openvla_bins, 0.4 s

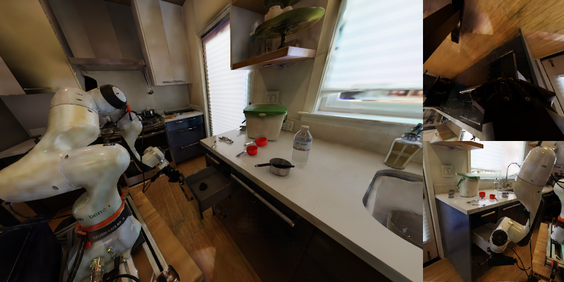R -235 315 900, 66 74 14, 19 -34 92, 0. Camera 380, -9 -91 -41

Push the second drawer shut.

194 106 164 123 114 103 0
